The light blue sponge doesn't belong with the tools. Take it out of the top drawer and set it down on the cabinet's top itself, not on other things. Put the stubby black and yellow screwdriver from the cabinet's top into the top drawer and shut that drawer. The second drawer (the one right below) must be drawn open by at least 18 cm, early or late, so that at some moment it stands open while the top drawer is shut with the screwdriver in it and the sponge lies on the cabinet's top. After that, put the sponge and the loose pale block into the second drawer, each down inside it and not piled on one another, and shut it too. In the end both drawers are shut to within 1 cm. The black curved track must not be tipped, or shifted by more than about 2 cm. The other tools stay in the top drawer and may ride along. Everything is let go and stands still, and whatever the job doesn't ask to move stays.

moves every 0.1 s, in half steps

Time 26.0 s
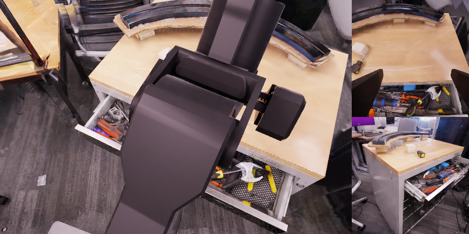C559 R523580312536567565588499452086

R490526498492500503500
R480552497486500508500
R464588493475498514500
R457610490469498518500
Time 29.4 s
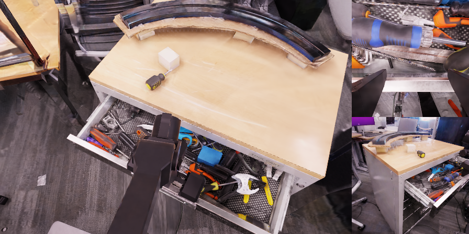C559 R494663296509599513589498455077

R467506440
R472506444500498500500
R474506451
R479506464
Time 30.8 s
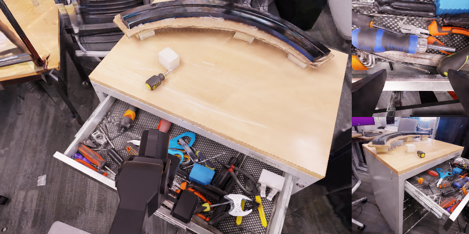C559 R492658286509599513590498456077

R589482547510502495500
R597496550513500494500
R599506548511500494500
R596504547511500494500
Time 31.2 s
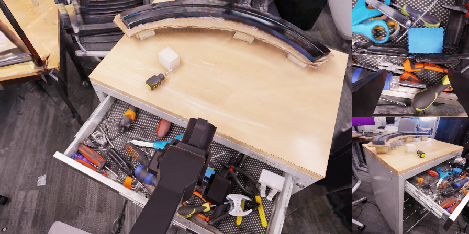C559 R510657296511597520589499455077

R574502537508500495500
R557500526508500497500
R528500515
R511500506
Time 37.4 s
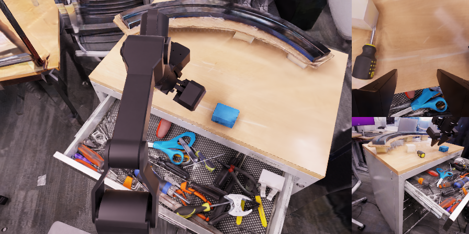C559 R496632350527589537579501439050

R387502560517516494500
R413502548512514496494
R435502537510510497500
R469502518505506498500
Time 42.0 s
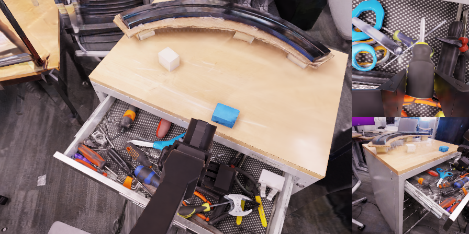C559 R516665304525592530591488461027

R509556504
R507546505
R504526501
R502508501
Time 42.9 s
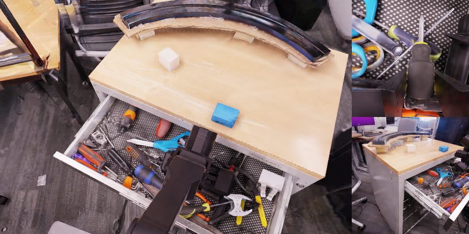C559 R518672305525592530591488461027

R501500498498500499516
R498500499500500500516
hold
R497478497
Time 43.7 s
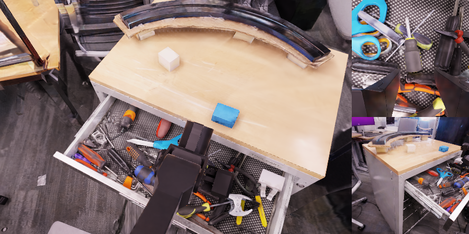C559 R513658298525592529591488461043

R433476417501504509500
R427496406501504509500
R429494406503504510500
R429498405503504510500
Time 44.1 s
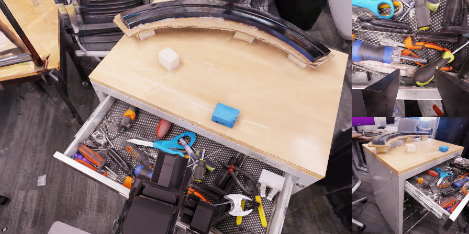C559 R499656280520593530591494458043

R429500406501504509500
R447530431500504506500
R464562454500504506500
R486566482
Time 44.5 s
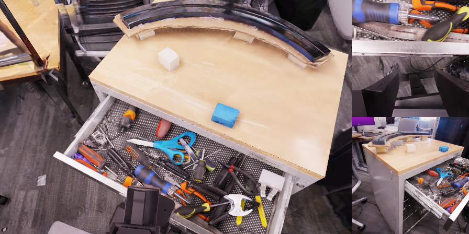C559 R489663267517594530590498456043

R496556499
R502530505
R499510502
hold
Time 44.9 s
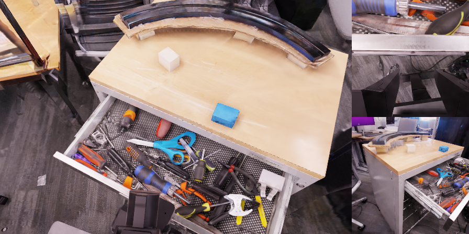C559 R489668268517594530590498455043

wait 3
R506500513503500499500
R512500524505500498500
R512498524505498498500
R509500516503500497500
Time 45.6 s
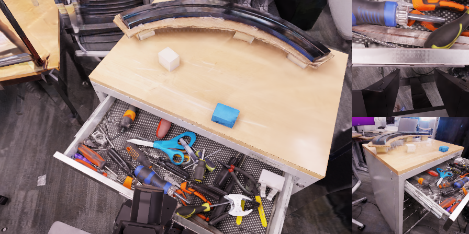C559 R491668271518593532590498456043

R508500518503500497500
R510500523505500498500
R515500529507500498500
R517498534508500497500
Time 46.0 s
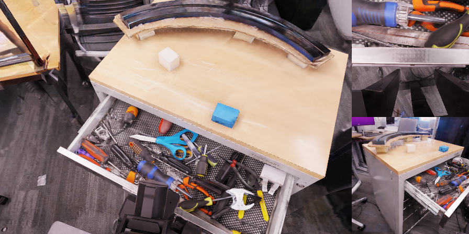C559 R493668275519592535590498456043

R520498542508500495500
R524498550511500494500
R529498558513500494500
R532498563515500495500
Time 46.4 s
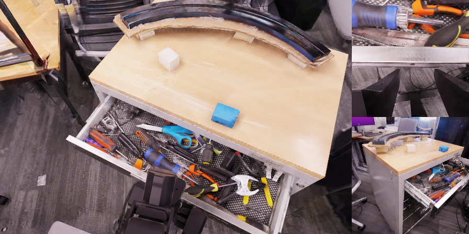C559 R498669285523588542589498455043

R534498569515500493500
R537498572516500491500
R537498576516498491500
R537498576516500491500
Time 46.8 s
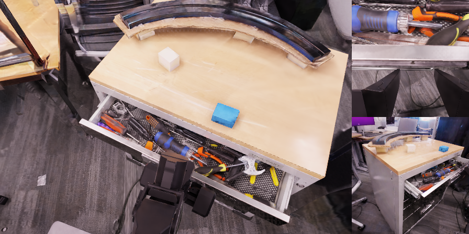C559 R506669300527582551589498455043

R536498574515500493500
R536498574515500493500
R535498571515500493500
R533498566514500492500
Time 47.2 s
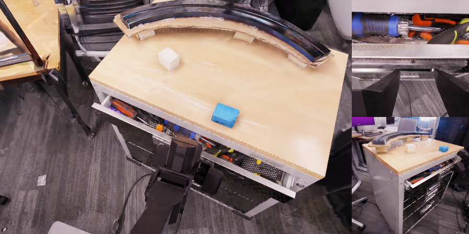C559 R513669314531574559589498455043

R529500554511500494500
R525500546510500495500
R517500534508500497500
R512502526
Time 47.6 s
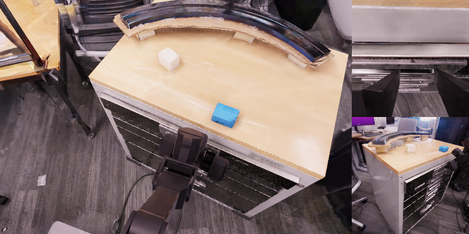C559 R517669323534569564589498455043

R506502513
R502500507
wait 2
R501502503
R502500505
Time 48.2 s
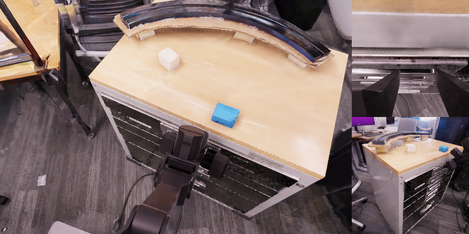C559 R518669324534569564589498455043

R503500508
R503502508
R503500508
R503500508
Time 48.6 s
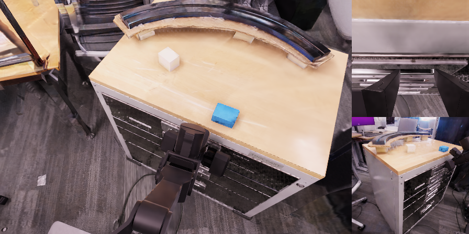C559 R518669326534569564589498455043

R503500508
R503500508
R501500509
R500500500
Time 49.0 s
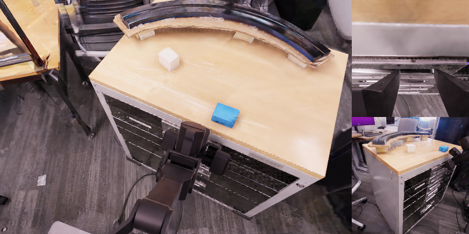C559 R519669326534570563589498455043

R500500500
R499500502
R498498499
R499496497
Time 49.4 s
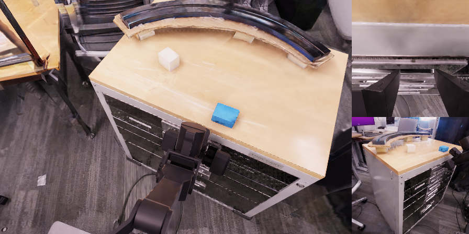C559 R519669326534569564589498455043

hold
hold
R494514483
R491524469501500498500
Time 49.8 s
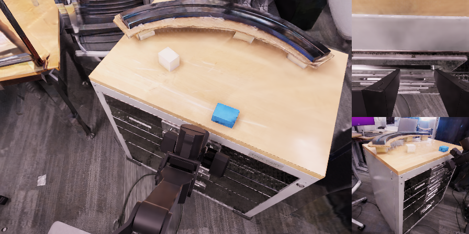C559 R518670324533569564589498455043

R510552469510500495500
R532574478518500492500
R545584483521500489500
R545584487521500489500
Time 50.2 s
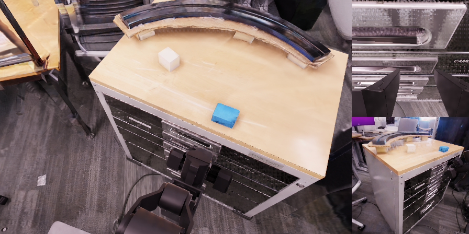C559 R524685319537560571589499455043

R534566489516500491500
R524548492513500494500
R512526496
R505508498
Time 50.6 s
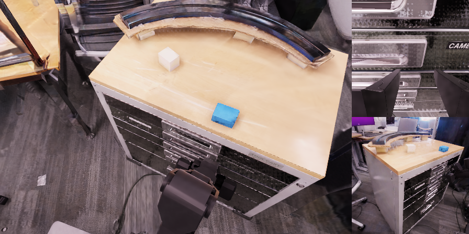C559 R528693318539552576589499454043

hold
hold
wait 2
R503498510
R507496515
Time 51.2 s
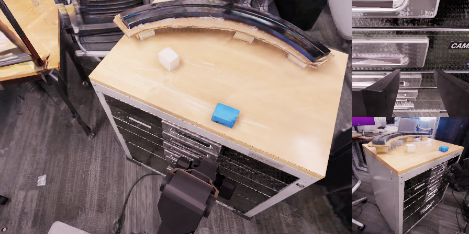C559 R528693319539553576589499455043

R509496516
R508498514
R505500508
R502500507
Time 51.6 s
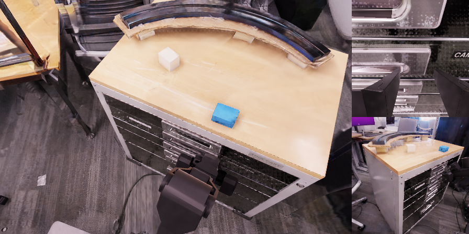C559 R529692321539553576589499455043

R501500503500500500460
R502500501500500500460
R500500500500498500473
R502498501500500500480
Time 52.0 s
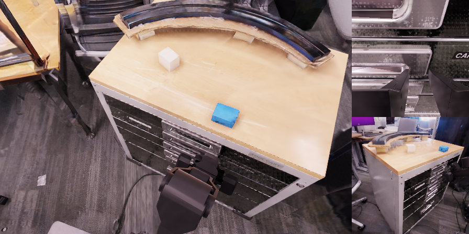C559 R529692322538553576589499455021

R502500501500500500480
R500500500500500500480
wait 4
R498500495497500501490
R496500488
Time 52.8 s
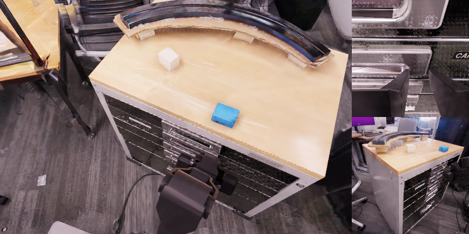C559 R529692321538553575589499455021

R489500479495500502490
R485502473492500503490
R480502462490500505490
R478500457489500506490
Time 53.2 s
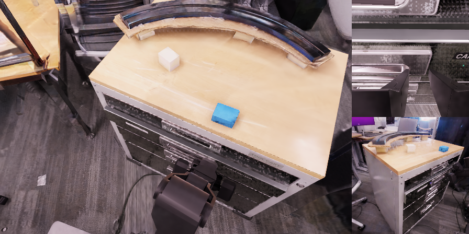C559 R526692315537558572589500455021

R472500444486500508490
R470500439485500507490
R464500431482500508490
R461500423481500510490
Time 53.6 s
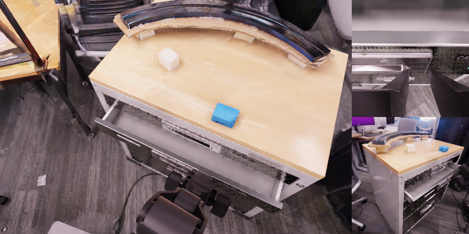C559 R519692302533569565589500455021

R459502418479500509490
R458500420479500509490
R462500426481500510490
R465500433484500509490
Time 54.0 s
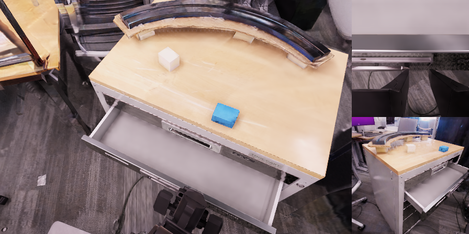C559 R511692286528579554589500455020

R472500444484498509490
R477500453482500508490
R483500466487500506490
R488498476490500503490
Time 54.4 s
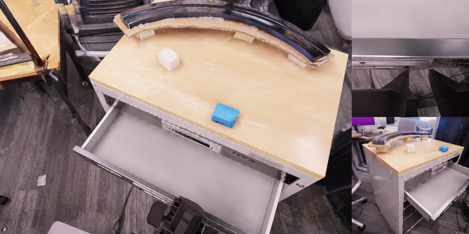C559 R507692277523586546590500455020

R494498489
hold
hold
hold
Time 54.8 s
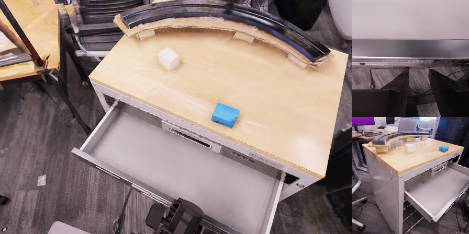C559 R506692276523587544589499455020

hold
R502498501502500501517
R502500501500500500517
R502498501501500498515
hold
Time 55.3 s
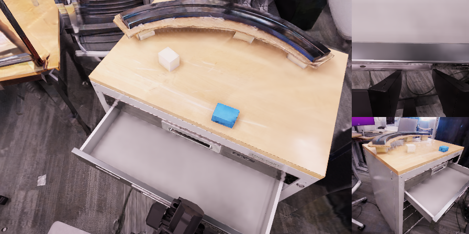C559 R507691277524586545590499456036

R491490484492500505500
R485478473483500511500
R491436484486500508515
R498402499495500502515
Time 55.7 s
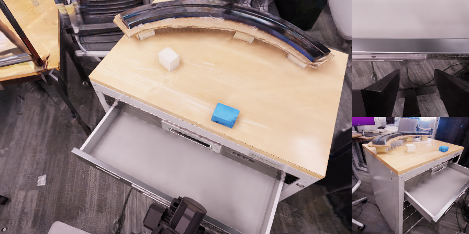C559 R505683274519590539590500456048

R515394534498500499512
R525404559
R534408579497500501509
R534412579495500502507
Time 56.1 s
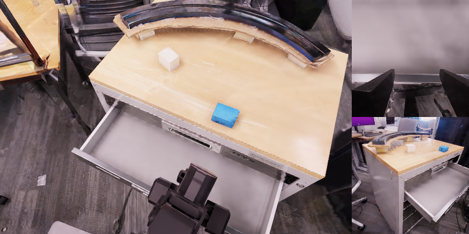C559 R510664286519591537590499456059

R534414579495500502509
R532414579495500502505
R534414579497502503509
R536416580497502501506
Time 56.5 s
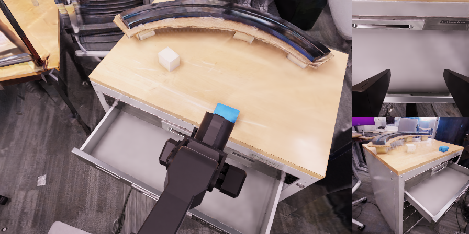C559 R517646303517592534590500456069

R540424586496500500508
R542430591
R544444594497500501505
R545454594
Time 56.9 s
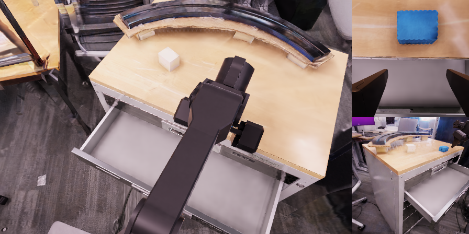C559 R526634322517593533590499456074

R537472576
R530482556
R515492527
R505498508
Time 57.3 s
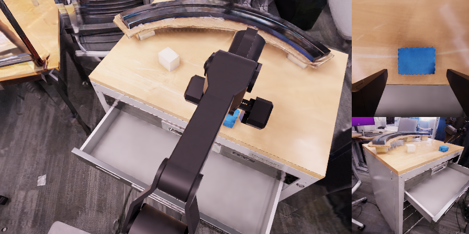C559 R531631332517593532590499456074

hold
hold
hold
R505520504500498500500
R509540510500496500500
